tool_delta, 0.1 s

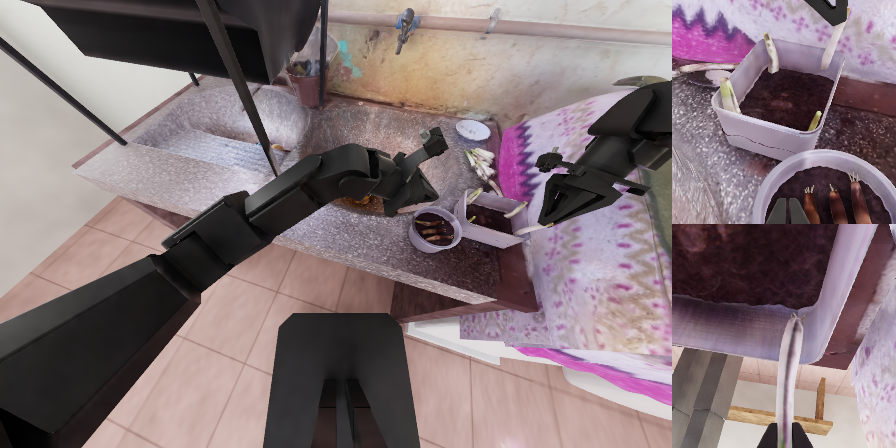R 383 288 176, -27 85 -46, 95 15 -27, 6. L 183 283 224, 93 38 -2, -2 0 -100, 1. Base. Camera 398, 0 87 50, 100 0 0

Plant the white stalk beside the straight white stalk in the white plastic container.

R500499501501499499497 L500500500500500500502 B500500500
